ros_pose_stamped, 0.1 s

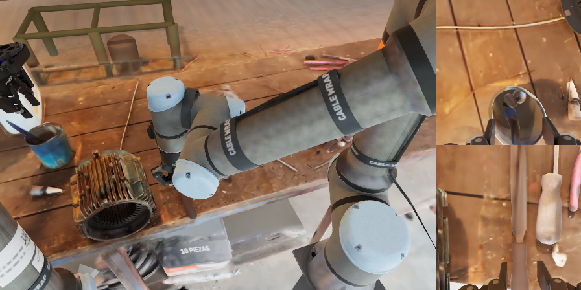R 325 -41 74, 0 0 -100, 15 -99 0, 35. L 602 310 206, -5 -21 -98, -97 26 0, 52. Camera -127 -3 715, 64 -21 -74, -30 -95 0
right_pose: {position: {x: 0.3249, y: -0.0415, z: 0.0737}, orientation: {x: 0.997, y: 0.077, z: -0.001, w: 0.001}}
right_gripper: {position: 0.0350}
left_pose: {position: {x: 0.6022, y: 0.3100, z: 0.2060}, orientation: {x: 0.607, y: -0.788, z: 0.066, w: 0.084}}
left_gripper: {position: 0.0522}

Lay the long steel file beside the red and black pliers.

right_pose: {position: {x: 0.3259, y: -0.0406, z: 0.0870}, orientation: {x: 0.997, y: 0.077, z: 0.000, w: 0.000}}
right_gripper: {position: 0.0342}
left_pose: {position: {x: 0.6022, y: 0.3098, z: 0.2058}, orientation: {x: 0.607, y: -0.788, z: 0.066, w: 0.084}}
left_gripper: {position: 0.0523}
